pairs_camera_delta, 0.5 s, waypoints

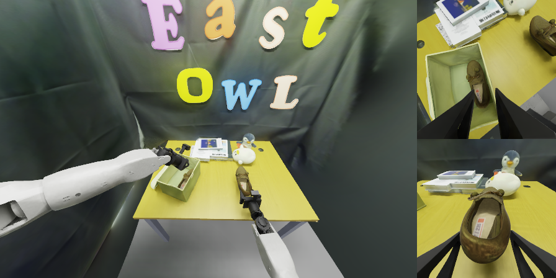R 252 346 765, -5 -42 91, 100 -2 5, 78. L -140 153 715, 33 37 87, 81 36 -46, 34. Base. Camera 847, 0 -79 -61

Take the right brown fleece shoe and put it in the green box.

R: position x=-22 y=-29 z=-11 rotation rx=-0.4 ry=-24.3 rz=-18.4 grip=-41 | L: position x=+154 y=+12 z=-51 rotation rx=+0.4 ry=+25.2 rz=+20.4 grip=+1 | base forward=+0 left=+0 turn_left=+0.0
